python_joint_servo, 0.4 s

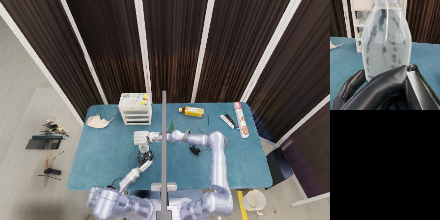R joints 84 -79 36 -79 -6 -7 -115, 385 148 214, 0 0 -100, -7 100 0, 28, tips -18 92 115, -35 117 141, -30 78 86, -50 76 81, -58 75 62. L joints -20 -117 -13 -42 130 80 104, 373 146 115, 97 20 -14, 21 -98 2, 57, tips 11 83 124, 25 132 144, 26 79 86, 39 79 72, 57 73 66. Camera -123 -21 1310, 57 3 -82, 3 -100 -1
right.servo_j([1.459, -1.376, 0.627, -1.380, -0.110, -0.120, -2.010])
right.gripper.move(0.028)
right.move_thumb(-0.018, 0.092, 0.115)
right.move_index(-0.035, 0.117, 0.141)
right.move_middle(-0.030, 0.078, 0.086)
right.move_ring(-0.050, 0.076, 0.081)
right.move_little(-0.058, 0.075, 0.062)
left.servo_j([-0.342, -2.041, -0.224, -0.730, 2.276, 1.404, 1.806])
left.gripper.move(0.057)
left.move_thumb(0.011, 0.083, 0.124)
left.move_index(0.025, 0.132, 0.144)
left.move_middle(0.026, 0.079, 0.086)
left.move_ring(0.039, 0.079, 0.072)
left.move_little(0.057, 0.073, 0.066)

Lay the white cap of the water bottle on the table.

right.servo_j([1.458, -1.264, 0.603, -1.420, -0.085, -0.084, -1.928])
right.gripper.move(0.000)
right.move_thumb(-0.018, 0.092, 0.116)
right.move_index(-0.035, 0.118, 0.141)
left.servo_j([-0.342, -2.040, -0.223, -0.729, 2.276, 1.405, 1.803])
left.gripper.move(0.011)
left.move_thumb(0.011, 0.083, 0.125)
